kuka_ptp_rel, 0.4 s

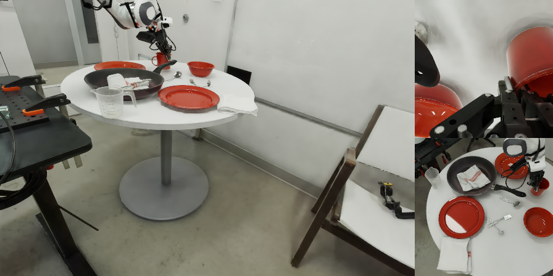R joints 17 76 -6 -47 -7 147 27, 861 202 77, 43 -3 -90, 8 100 0, 7. Camera 29 -756 340, 69 50 -53, 64 -76 11

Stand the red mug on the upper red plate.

PTP_REL {A1 3.31, A2 -14.40, A3 -1.21, A4 -19.87, A5 -1.84, A6 5.10, A7 3.20}
GRIP(0.1)
